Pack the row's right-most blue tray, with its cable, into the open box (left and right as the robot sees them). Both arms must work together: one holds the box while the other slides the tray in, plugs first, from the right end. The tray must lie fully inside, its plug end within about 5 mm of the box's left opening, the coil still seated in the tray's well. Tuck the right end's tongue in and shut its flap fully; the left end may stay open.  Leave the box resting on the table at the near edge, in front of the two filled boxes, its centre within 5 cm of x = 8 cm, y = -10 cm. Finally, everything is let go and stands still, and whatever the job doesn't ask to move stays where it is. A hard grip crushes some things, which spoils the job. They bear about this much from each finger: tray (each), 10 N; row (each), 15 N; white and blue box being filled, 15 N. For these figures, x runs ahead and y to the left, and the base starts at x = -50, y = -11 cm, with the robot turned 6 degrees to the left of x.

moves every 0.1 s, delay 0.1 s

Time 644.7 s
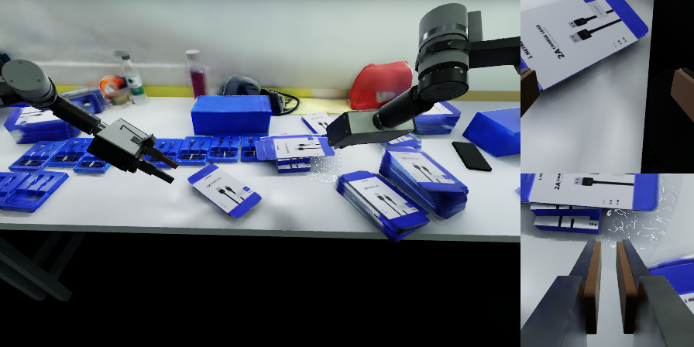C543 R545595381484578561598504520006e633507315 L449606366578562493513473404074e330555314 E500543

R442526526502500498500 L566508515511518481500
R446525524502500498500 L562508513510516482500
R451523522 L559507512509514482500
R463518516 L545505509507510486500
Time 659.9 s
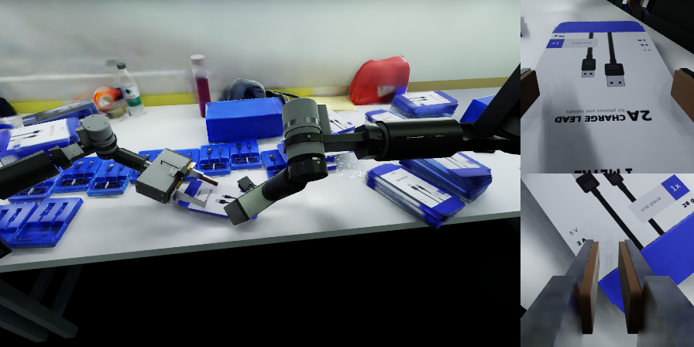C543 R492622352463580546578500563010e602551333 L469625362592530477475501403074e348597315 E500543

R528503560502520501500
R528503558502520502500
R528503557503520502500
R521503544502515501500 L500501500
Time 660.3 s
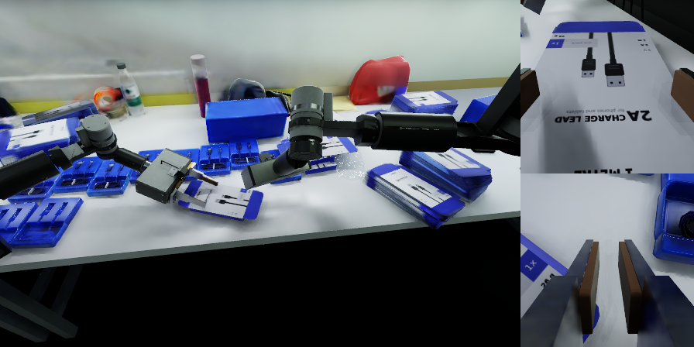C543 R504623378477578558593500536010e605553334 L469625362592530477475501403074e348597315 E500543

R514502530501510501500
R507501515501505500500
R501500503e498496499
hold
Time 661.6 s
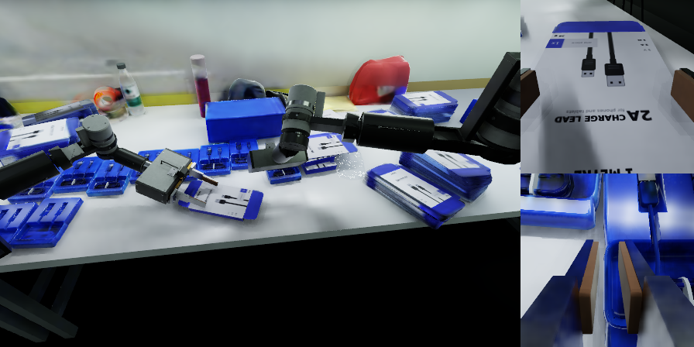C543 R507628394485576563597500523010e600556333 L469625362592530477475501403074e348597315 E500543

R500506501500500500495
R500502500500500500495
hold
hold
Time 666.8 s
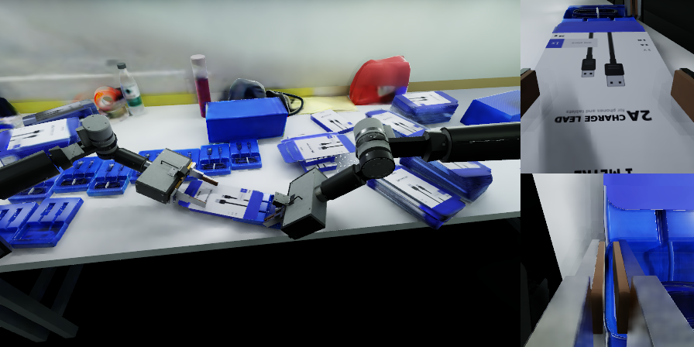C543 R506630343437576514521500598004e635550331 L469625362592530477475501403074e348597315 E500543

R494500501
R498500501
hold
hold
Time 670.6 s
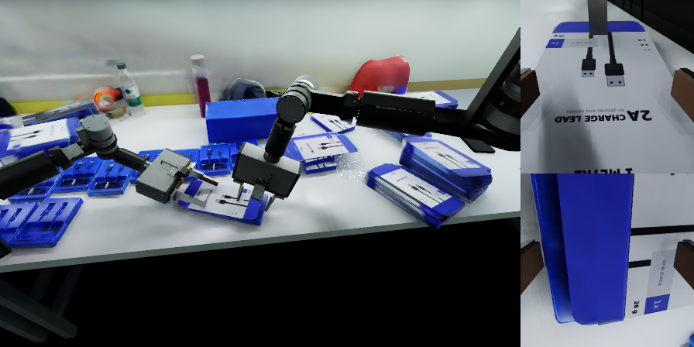C543 R497629357474596505406474521073e597548332 L469625362592530477475501403074e348597315 E500543

R494503501501500501500
R496502500
hold
hold
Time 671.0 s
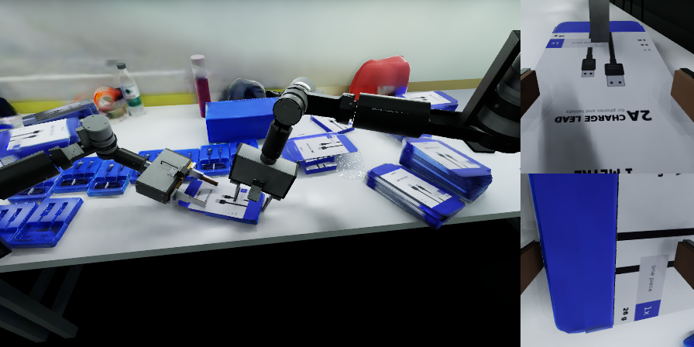C543 R495629358473596506406473520073e596549332 L469625362592530477475501403074e348597315 E500543

hold
R498500501500501502500
R495499501500502503500
R495500501
R495500501
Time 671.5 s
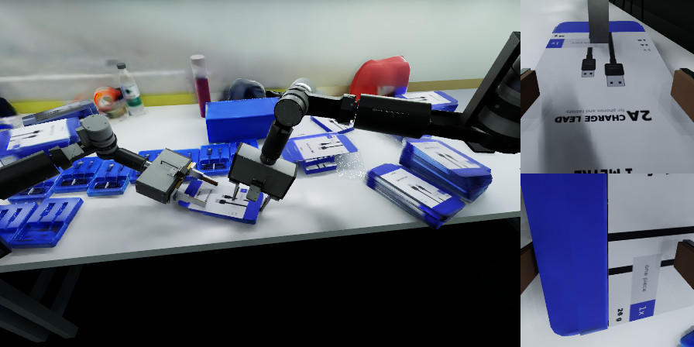C543 R494629358471595507407470522073e597549332 L469625362592530477475501403074e348597315 E500543

R497498501501500502500
R498495500501500503500
R498494500501500504500
R497495501501500505500
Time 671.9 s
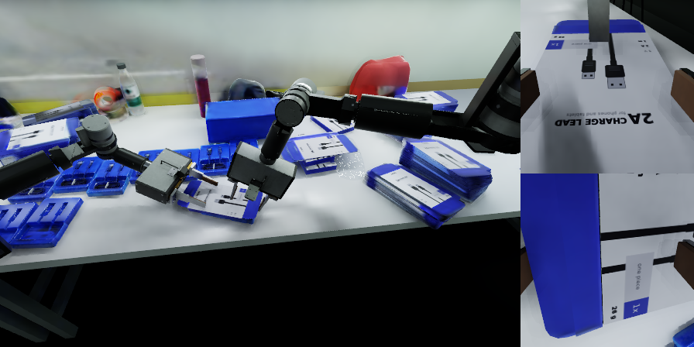C543 R492628358468594508408467522073e598550332 L469625362592530477475501403074e348597315 E500543

R496498501501500505500
R495500502501500506500 L500501500
R494501502501500506500e509511503
R494501501501500505500
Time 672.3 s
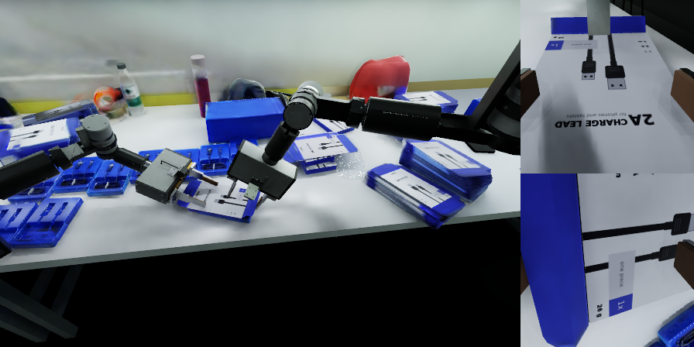C543 R490627359460591509411459521073e603552333 L469625362592530477475501403074e348597315 E500543

R498495500503500514500
R504490499506500523500
R507493500505500522500
R505496500504500519500
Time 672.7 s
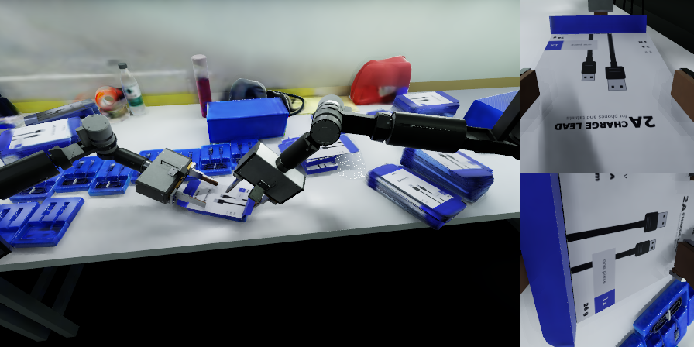C543 R489624359439578514424437517073e617559334 L469625362592530477475501403074e348597315 E500543

R503497500504500517500
R503498500503500516500
R502499500503500514500
R501500500503501512500
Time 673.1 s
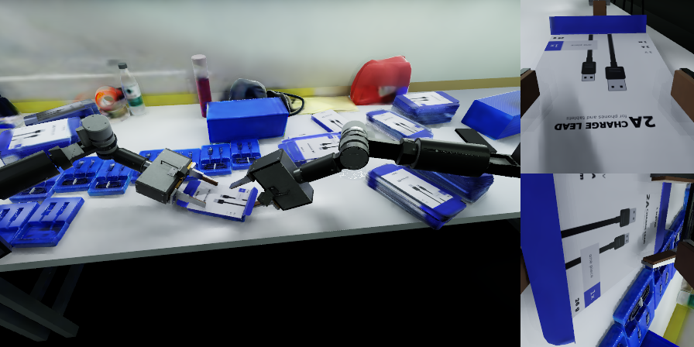C543 R490623359421558518443419513073e632570333 L469625362592530477475501403074e348597315 E500543

R500500500502500506500
hold
hold
hold
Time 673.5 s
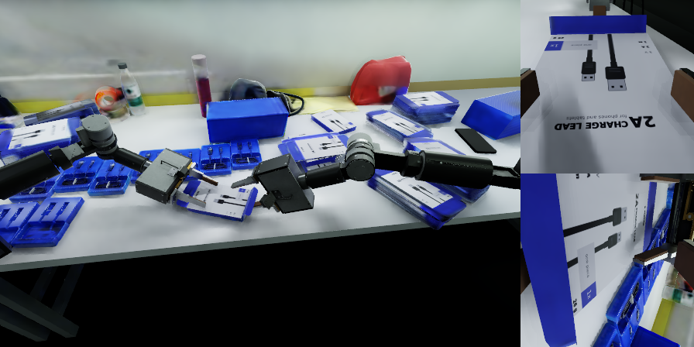C543 R490622359417552519450414511073e636575332 L469625362592530477475501403074e348597315 E500543

hold
R504501500
R507501499500501500500
R509499498498501494500
R510497498496500487500
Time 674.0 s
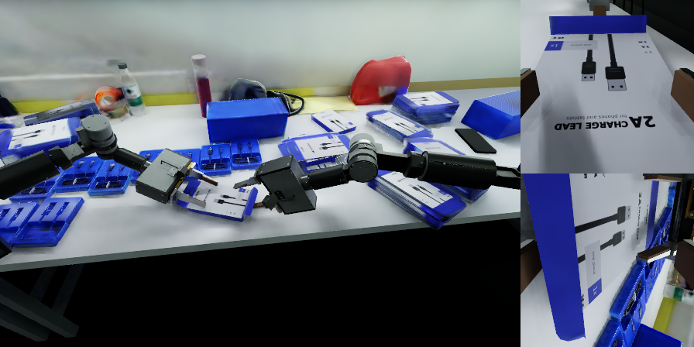C543 R492623358418553520448416513073e636573332 L469625362592530477475501403074e348597315 E500543

R504491500496500483500
R499487500496500482500
R491485501496500482500
R486486503496500482500
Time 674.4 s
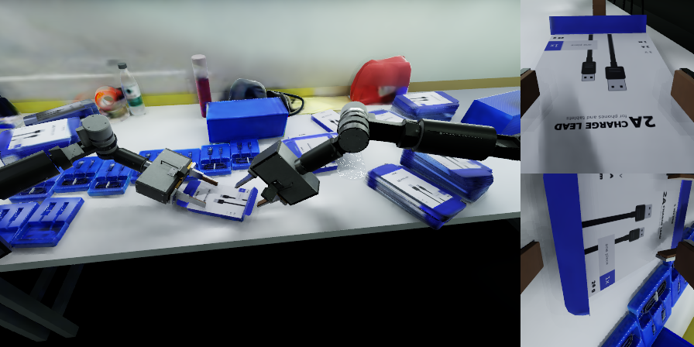C543 R494620358435574515428433518073e625559333 L469625362592530477475501403074e348597315 E500543

R481491504496499482500
R478496504496499482500
R478502503496500482500
R480507502496500482500
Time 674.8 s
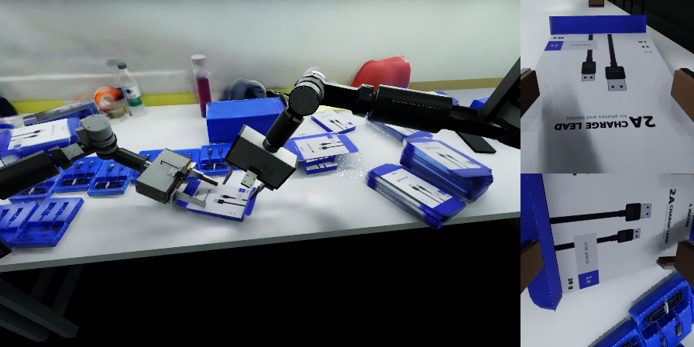C543 R487618360458590510412457522073e601548332 L469625362592530477475501403074e348597315 E500543

R490511500497499487500
R499512498498499492500
R505511498499500497500
R506510497500500501500
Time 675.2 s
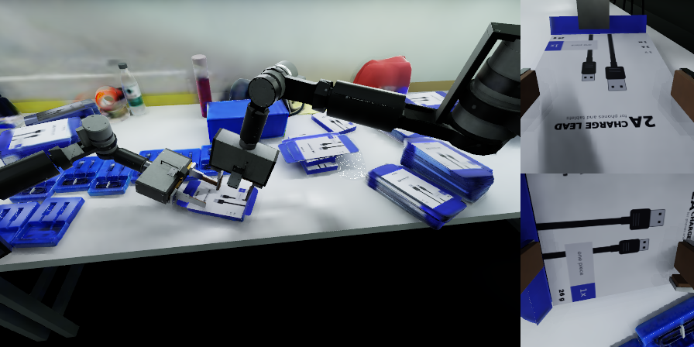C543 R484622360474596506406473522073e584548328 L469625362592530477475501403074e348597315 E500543

R507509499501500504500
R505507499502500506500
R504507500502500507500
R503507500501500507500e522514506
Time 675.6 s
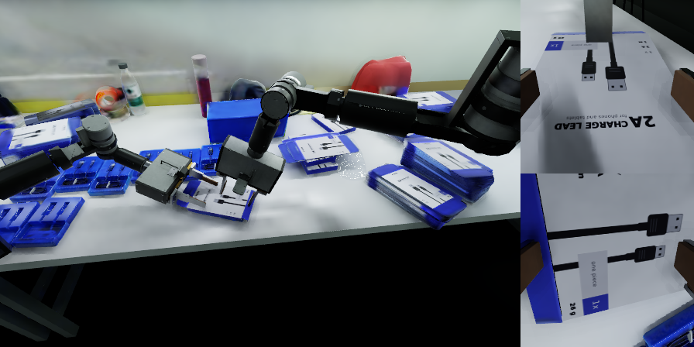C543 R486625360467594508408466522073e591550331 L469625362592530477475501403074e348597315 E500543

R501506501501500505500
R500500500500500500500 B500500500
R500500500500500500500
hold
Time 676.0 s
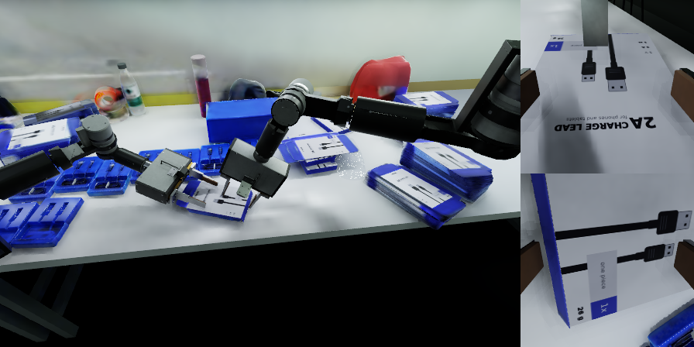C543 R486627360463592509410462521073e595553332 L469625362592530477475501403074e348597315 E500543

hold
hold
hold
R499500500500499501500
R498501500
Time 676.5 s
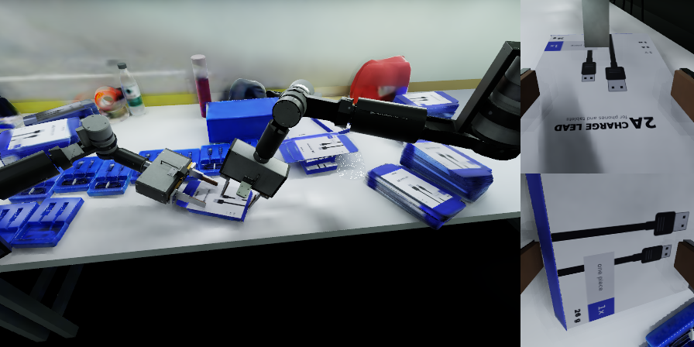C543 R486627360462592509410461521073e596553332 L469625362592530477475501403074e348597315 E500543

R498501500500499501500
R498500500500499502500
R498500500
R498500500501500502500
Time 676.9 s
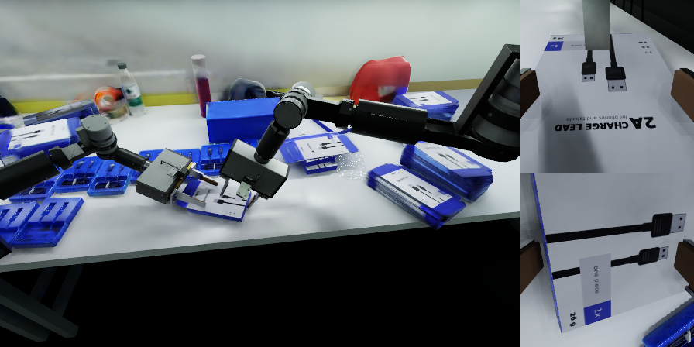C543 R485628360460591509411459520073e597554333 L469625362592530477475501403074e348597315 E500543

hold
hold
hold
hold
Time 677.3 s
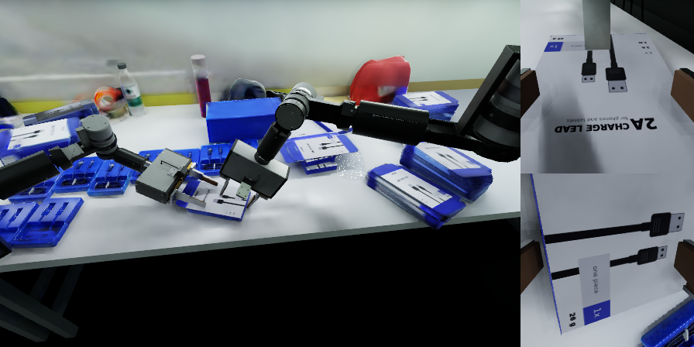C543 R485627360459591509412458520073e598554333 L469625362592530477475501403074e348597315 E500543

R500500500 L490493503492497504500
R501500499 L481486506484493508500
L474483506476488512500
L471483505468485515500
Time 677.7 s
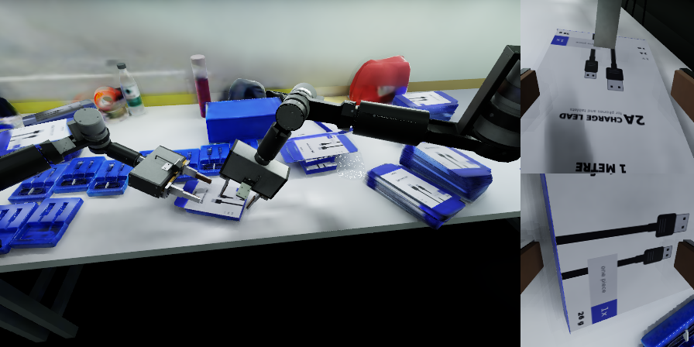C543 R485627360459591509412458520073e598554333 L464622364591534478484481403074e344591315 E500543

L473486504466484515500
L476489503467483514500
L478494501467482513500e486481494
L480498500466481513500e489485494
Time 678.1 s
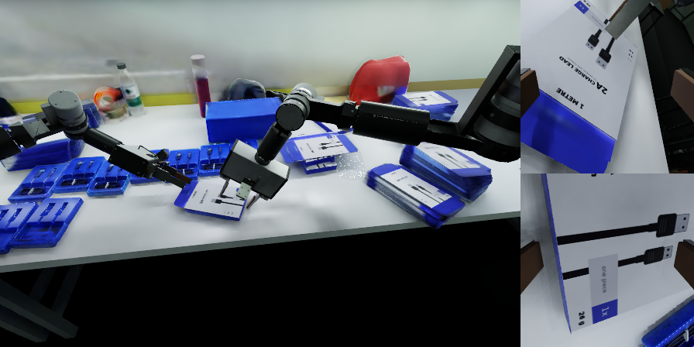C543 R485627360459591509412458520073e598554333 L453617365588543480515435426074e337578313 E500543

L485507499467481513500
L490513498467480513500
L493513497473484510500
L494510498480488507500e498500498
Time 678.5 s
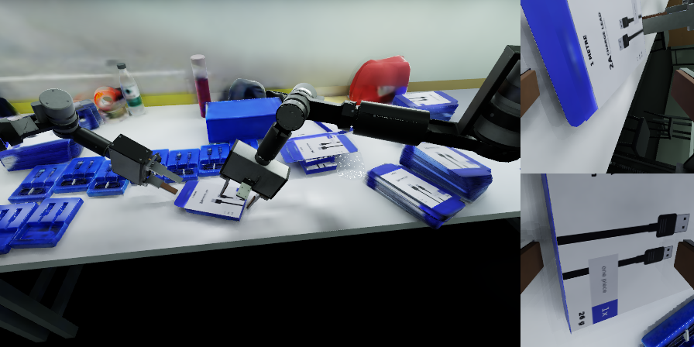C543 R485627360459591509412458520073e598554333 L447621364585550482545415474074e333573312 E500543

L497505499489493504500e498504498
L500501499498498501500
hold
hold
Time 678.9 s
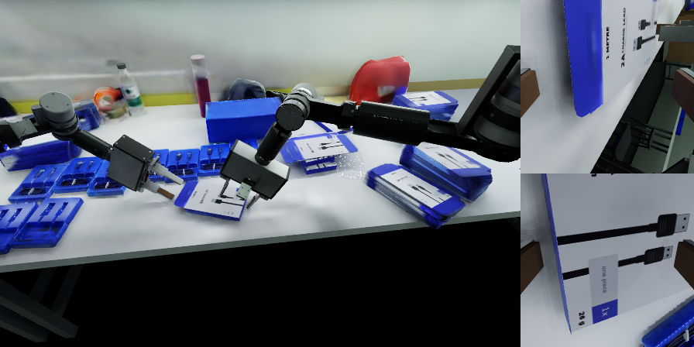C543 R485627360459591509412458520073e598555333 L446623364584552483551415489074e333572311 E500543

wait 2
R498500501500499500500 L510499498
R496500502 L520500495
R497500500 L523500494
L523500494
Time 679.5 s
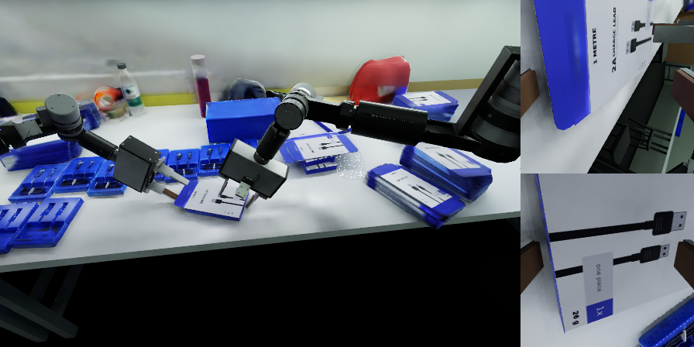C543 R484627360458591509412458519073e597555333 L451623362584552483551414489074e335572312 E500543

L518500496
L512500497e505507503
R510491498500499499500 L512500498e505507503
R520482496499499498500 L514501498
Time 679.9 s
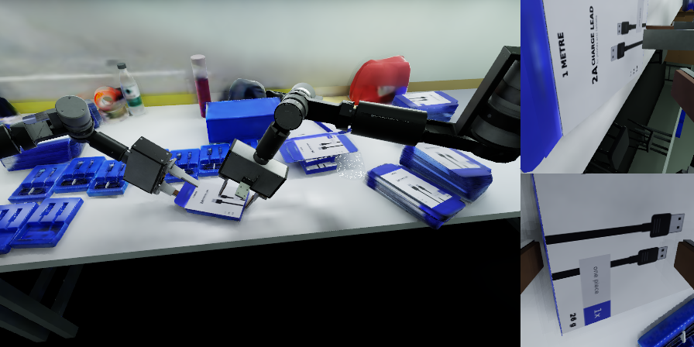C543 R484627360458591509412458519073e597555333 L458623361584552483551415489074e337573314 E500543

R529467495 L522500499
R534455494 L529500499
R544459492 L537500499
R552467490 L543500499
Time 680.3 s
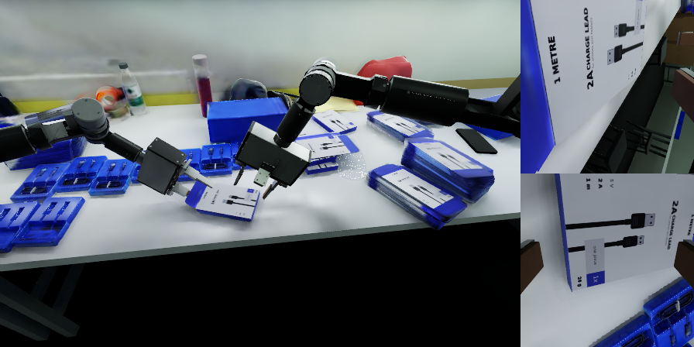C543 R498613357460591508411459519073e611545332 L469623361584552483551414489074e344573319 E500543

R558475490 L545500498
R559479489 L544500498
R560481489 L545500498
R560481489 L545500498
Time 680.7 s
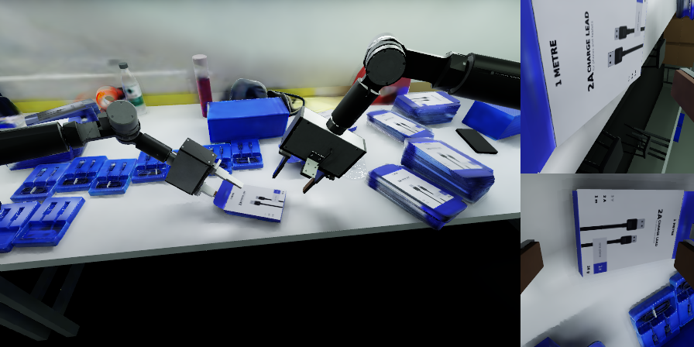C543 R523602352460591508411459519073e635538328 L488623361584552483551414489074e358572325 E500543

R559482489 L545500498
R557482489 L545500498
R544486492 L545500498
R530490495 L545500498
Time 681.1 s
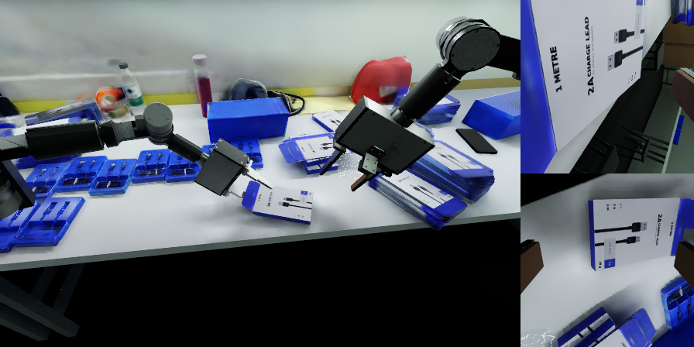C543 R547595347460591508411459519073e656534320 L507623361584552483551414489074e374571330 E500543

R515495497 L540500498
R504499499e503495496 L534500498
Re500495498 L525500499
L518500499
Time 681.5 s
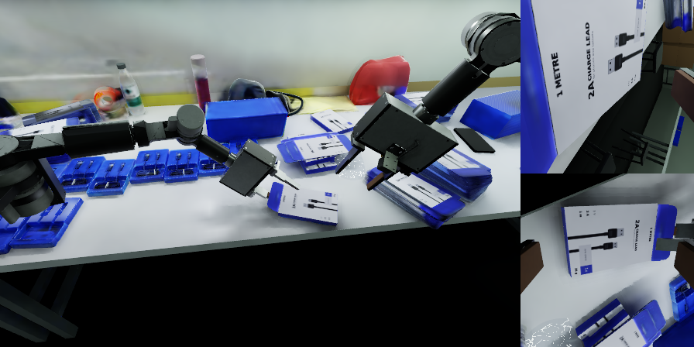C543 R552593346460591508411459519073e662533316 L523623360584552483551415489074e387571332 E500543

L509500500
L502500500
hold
hold
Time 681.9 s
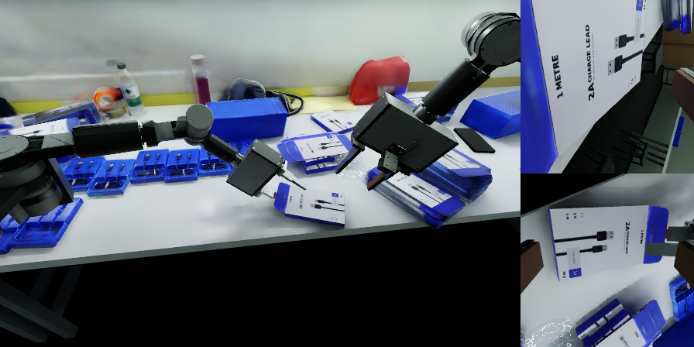C543 R552593346460591508411459519073e662533316 L526623360584552483551415489074e391571333 E500543

L491494502
L482489504
L474483506
L468480507
L473483507
